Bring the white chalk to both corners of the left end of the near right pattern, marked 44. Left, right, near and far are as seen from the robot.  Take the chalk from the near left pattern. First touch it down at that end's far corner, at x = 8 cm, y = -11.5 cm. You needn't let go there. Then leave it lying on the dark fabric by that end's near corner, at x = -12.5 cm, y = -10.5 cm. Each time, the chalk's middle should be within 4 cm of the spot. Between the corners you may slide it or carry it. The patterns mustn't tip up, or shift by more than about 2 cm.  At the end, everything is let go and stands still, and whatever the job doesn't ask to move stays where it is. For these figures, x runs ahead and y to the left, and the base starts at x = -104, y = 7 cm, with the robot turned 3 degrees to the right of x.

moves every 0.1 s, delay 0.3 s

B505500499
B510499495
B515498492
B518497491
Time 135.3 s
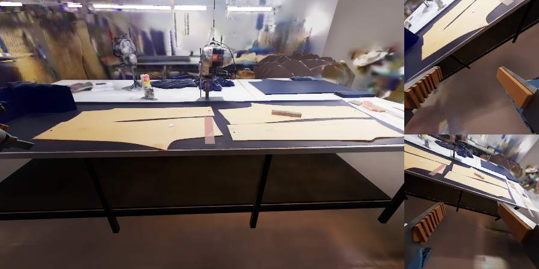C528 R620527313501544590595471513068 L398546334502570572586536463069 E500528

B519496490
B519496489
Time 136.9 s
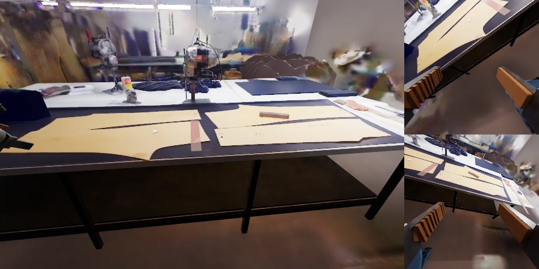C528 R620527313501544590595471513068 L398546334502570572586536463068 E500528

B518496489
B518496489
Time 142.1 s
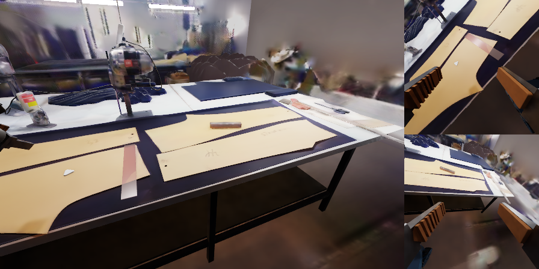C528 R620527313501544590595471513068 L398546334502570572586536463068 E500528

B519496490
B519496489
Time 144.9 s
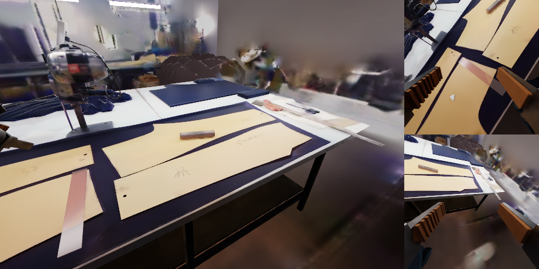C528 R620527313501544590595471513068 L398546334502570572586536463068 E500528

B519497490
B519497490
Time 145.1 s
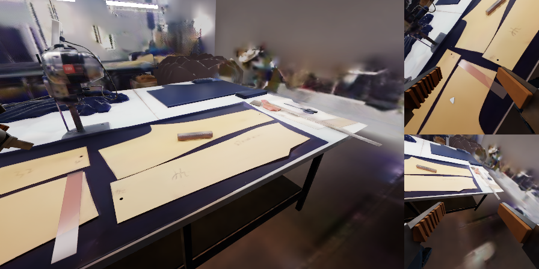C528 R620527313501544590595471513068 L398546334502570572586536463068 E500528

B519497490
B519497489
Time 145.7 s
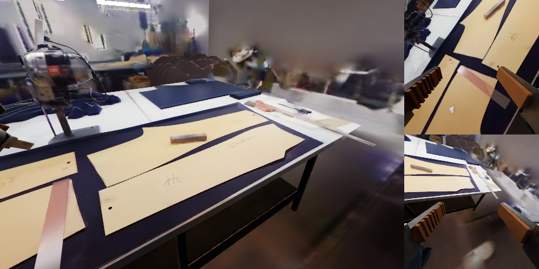C528 R620527313501544590595471513068 L398546334502570572586536463068 E500528

hold
hold
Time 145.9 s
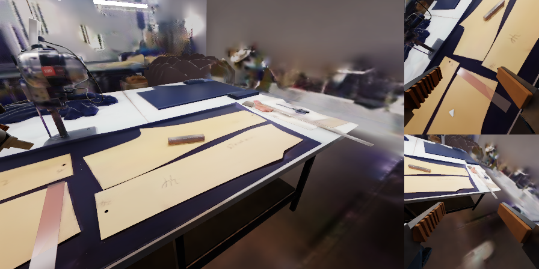C528 R620527313501544590595471513068 L398546334502570572586536463068 E500528

hold
hold
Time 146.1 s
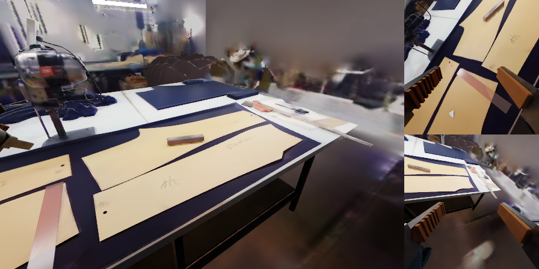C528 R620527313501544590595471513068 L398546334502570572586536463068 E500528

E769568
E769568
E727528
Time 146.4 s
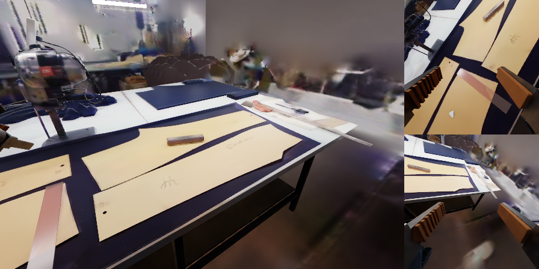C528 R620527313501544590595471513068 L398546334502570572586536463068 E502530

E656502
E584501
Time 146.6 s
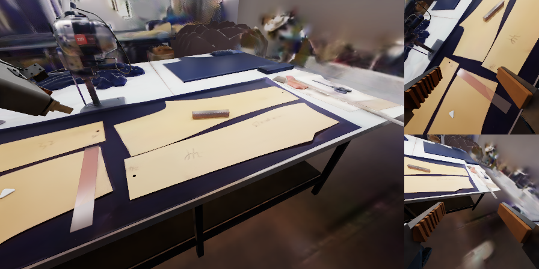C541 R639524258535544583593471476068 L442543363529570566565536433068 E523539

E524500
hold
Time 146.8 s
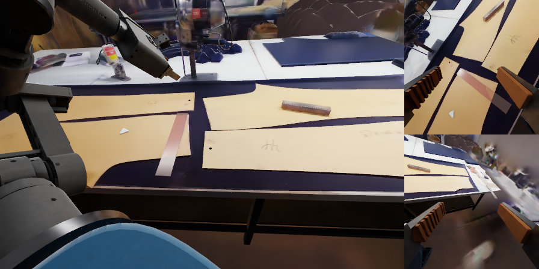C540 R638524208562544565578471445068 L489544374550570551538536415068 E541542

hold
L499503506498498500500
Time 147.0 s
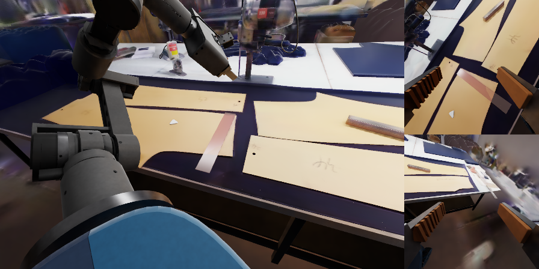C539 R630524182573544552567471432068 L515544373559570541522536409068 E554542

L495511521491493501500
L488525540483485502500
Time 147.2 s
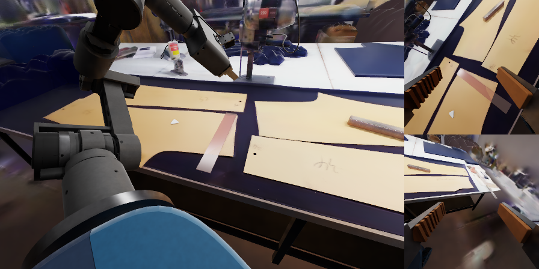C539 R630524182573544552567471431068 L515544373559570541521536409068 E554542

L478541557478478503500
L465558567474473506500
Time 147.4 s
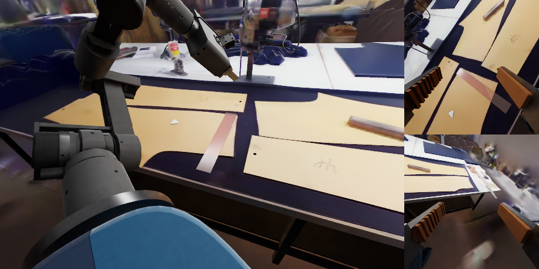C539 R630524182573544552567471431068 L515545375558571540523533408068 E554542

L449573569472468509500
L434584563472465512500
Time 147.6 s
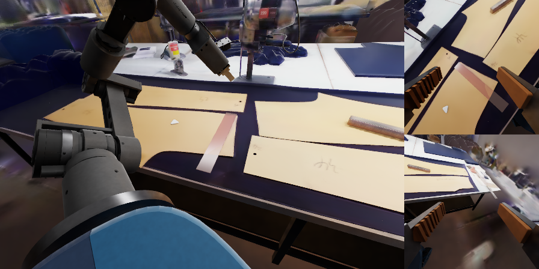C539 R630524182573544552567471431068 L512551385551578537535520408068 E554542

L422586551474464514500
L415580536478466515500
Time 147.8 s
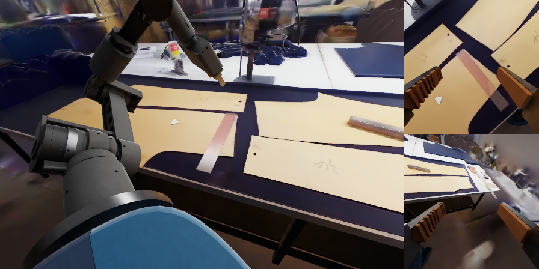C539 R630524182573544552567471431068 L503565400540587530553505416068 E554542

L419567521482471514500
L433549510487477511500
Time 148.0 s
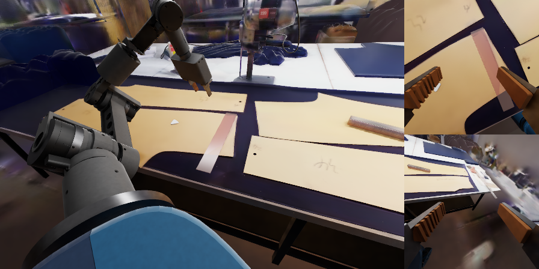C539 R630524182573544552567471431068 L488583413524595520574495433068 E554542

L458528503492486507500
L484511501497495503500
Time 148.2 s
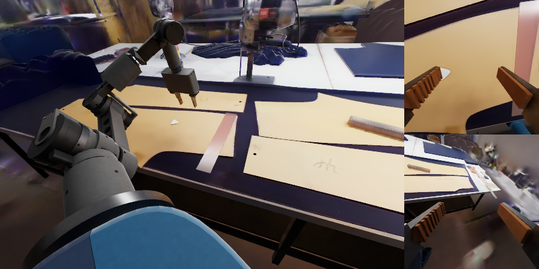C539 R630524182573544552567471431068 L471599420510599509588495453068 E554542

L498502500
hold
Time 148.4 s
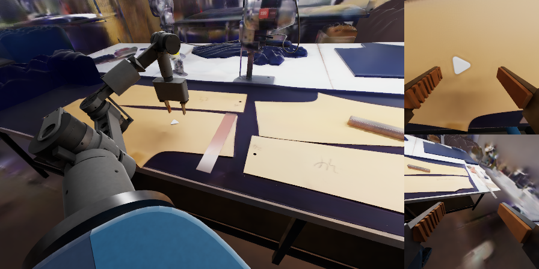C539 R630524182573544552567471431068 L456609422501600500595499469068 E554542

hold
hold
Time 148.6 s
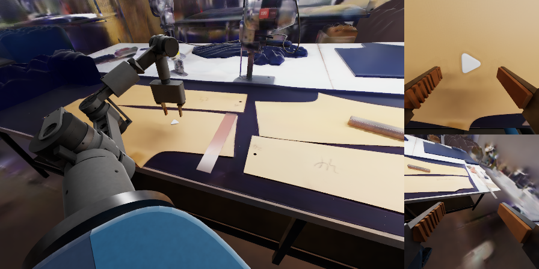C539 R630524182573544552567471431068 L456609422501600500595499470068 E554542

L500506500500500500495
L500512500500500500495
L500513500500500500493
L500512500500499500493
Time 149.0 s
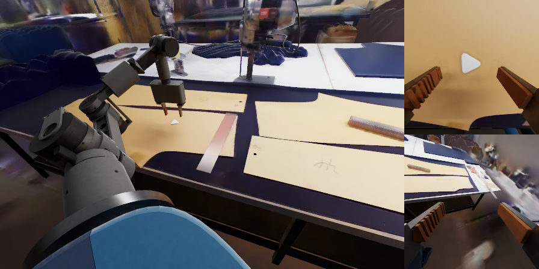C539 R630524182573544552567471431068 L456610422500600500595500469067 E554542

L501511499
L501506499
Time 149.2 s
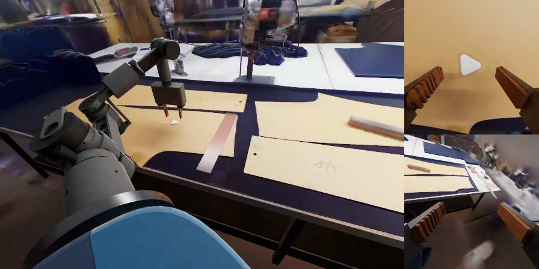C539 R630524182573544552567471431068 L456612422500600500595500469063 E554542

L500505500500500500495
L500507500500500500495
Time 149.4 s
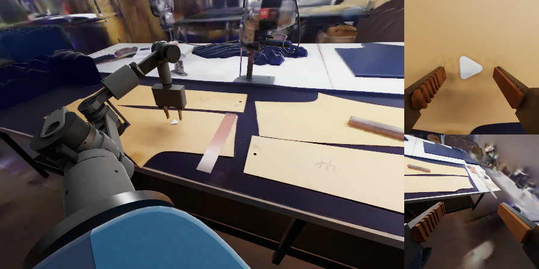C539 R630524182573544552567471431068 L456615422500600500595500470059 E554542

L501506500
L501505500
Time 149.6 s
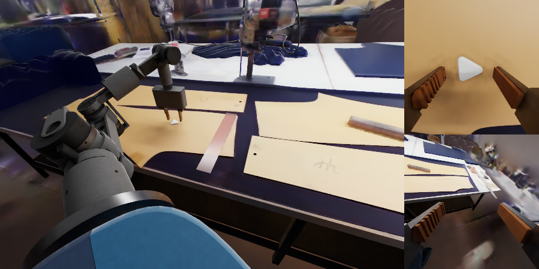C539 R630524182573544552567471431068 L456616422500600500595500470057 E554542

L500504500
L500503499
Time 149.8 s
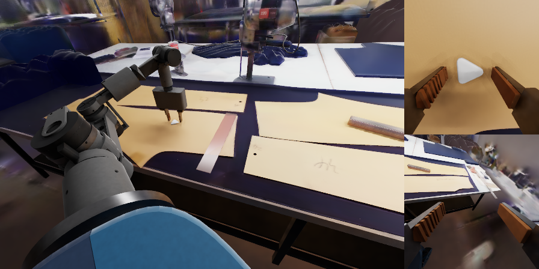C539 R630524182573544552567471431068 L456617422500600500595500470054 E554542

hold
L500501500500500500495
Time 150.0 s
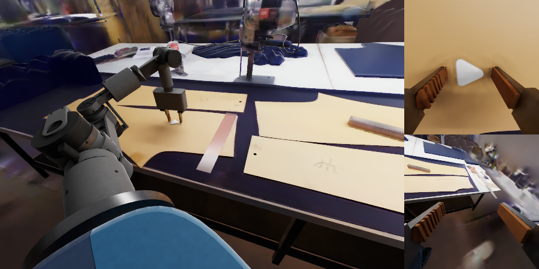C539 R630524182573544552567471431068 L456618422500600500595500470054 E554542

L500500500500500500495
L500500500500500500493
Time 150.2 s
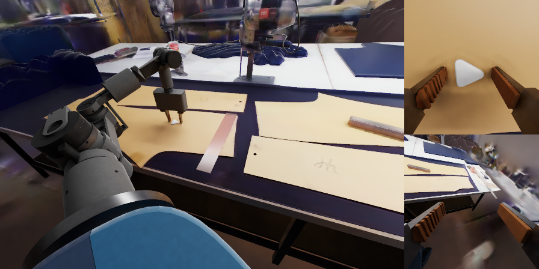C539 R630524182573544552567471431068 L456619422500600500595500470054 E554542

L500500500500500500493
L500500500500500500493
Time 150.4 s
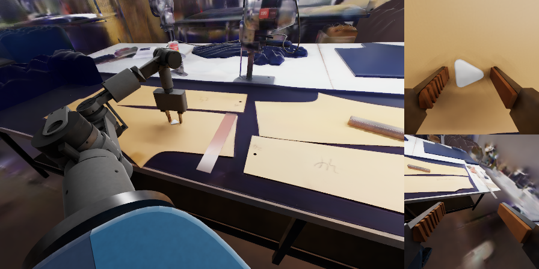C539 R630524182573544552567471431068 L456619422500600500595500470050 E554542

L500500500500500500493
L500500500500500500493
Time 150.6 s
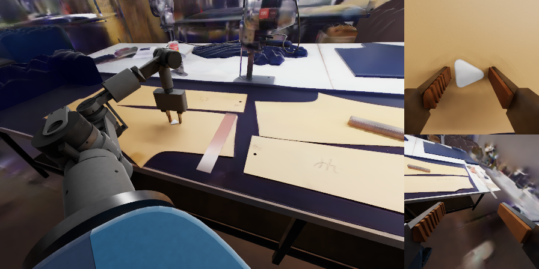C539 R630524182573544552567471431068 L456619422500600500595500470044 E554542

L500500500500500500493
L500500500500500500493
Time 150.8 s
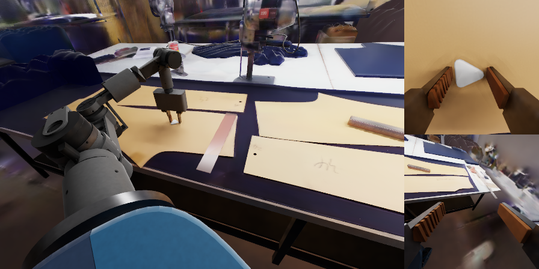C539 R630524182573544552567471431068 L456619422500600500595500470040 E554542

L500500500500500500493
L500500500500500500495
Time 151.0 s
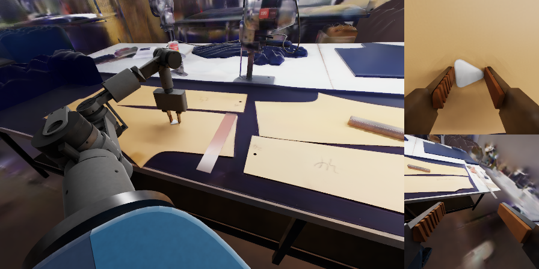C539 R630524182573544552567471431068 L456619422500600500595500470035 E554542

L500500500500500500495
L500494500500500500507
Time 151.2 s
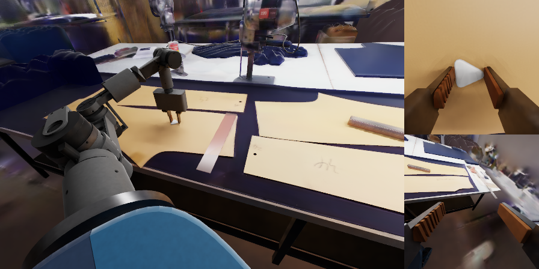C539 R630524182573544552567471431068 L456619422500600500595500470035 E554542

L500488500
L500485500
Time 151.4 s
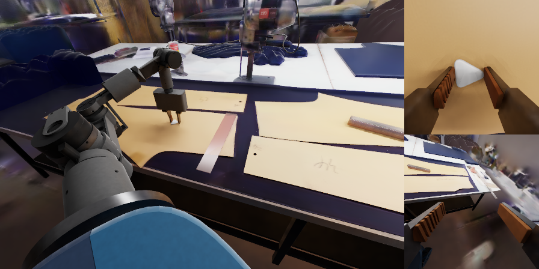C539 R630524182573544552567471431068 L456619422500600500595500470035 E554542

L501485500
L501492500
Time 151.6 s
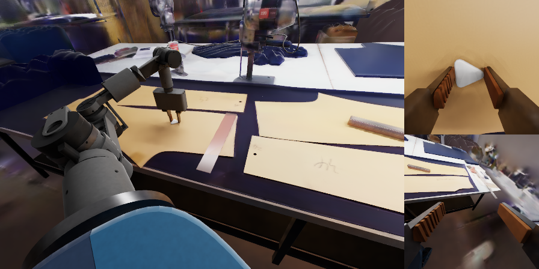C539 R630524182573544552567471431068 L456618422500600500595500470035 E554542

L500498500
hold
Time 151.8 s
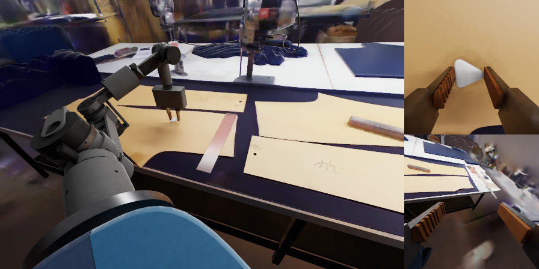C539 R630524182573544552567471431068 L456615421500600500596500470035 E554542

hold
hold
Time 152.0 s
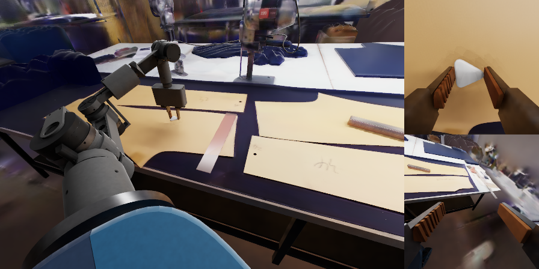C539 R630524182573544552567471431068 L456613422500600500596500470035 E554542

L504499501500503500500
L515498501500509500500
L531497499501516500500
L545496497501524500500
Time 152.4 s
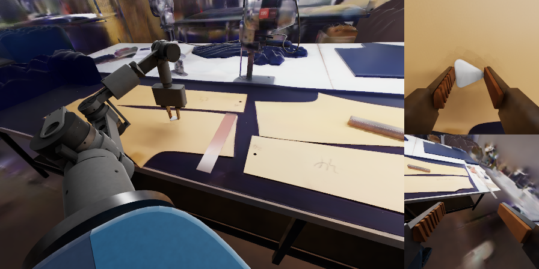C539 R630524182573544552567471431068 L456613422500600500595500469035 E554542

L556496494501530500500
L566496488501534501500
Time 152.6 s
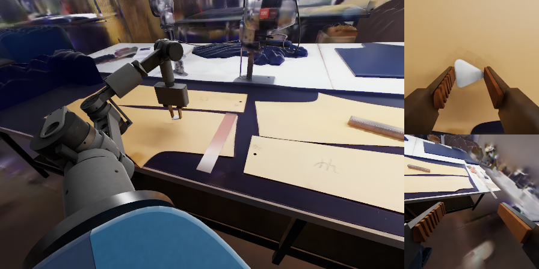C539 R630524182573544552567471431068 L460613422500600501592500461035 E554542

L572498481500538501500
L574500474500540500500
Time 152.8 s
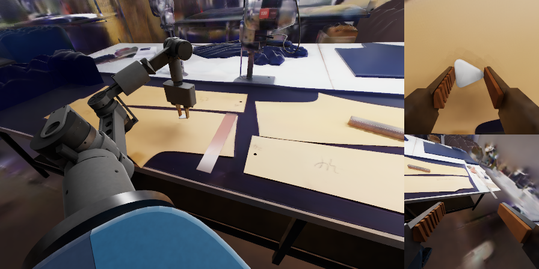C539 R630524182573544552567471431068 L471612421500600501582501443035 E554542

L573501468500540500500
L568502464500538501500
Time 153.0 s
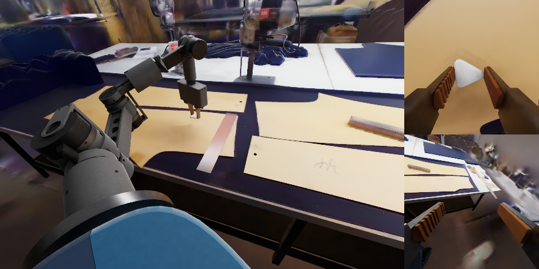C539 R630524182573544552567471431068 L485611418500600502564502423035 E554542

L562504461499535501500
L555505460499532500500
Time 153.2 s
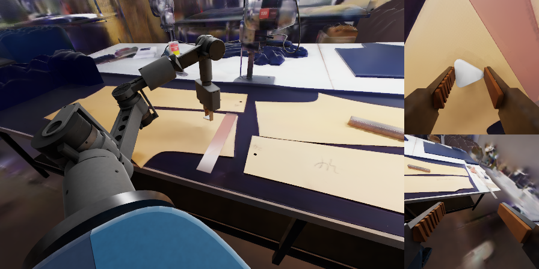C539 R630524182573544552567471431068 L500611412500600502538501407035 E554542

L544505463499526500500
L531504471499519500500
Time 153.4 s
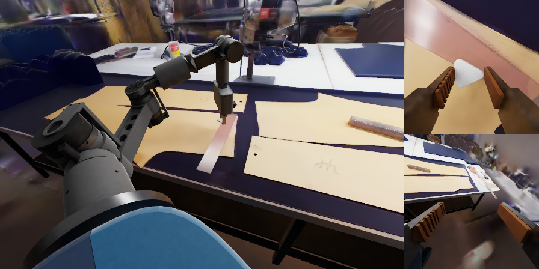C539 R630524182573544552567471431068 L514612404500600501510501401035 E554542

L518502482500511500500
L507501493500504500500
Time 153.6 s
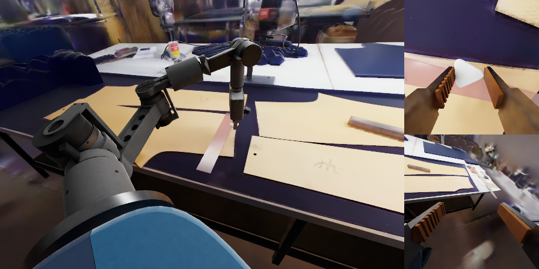C539 R630524182573544552567471431068 L525613396500600501488501401035 E554542

L502500499
hold
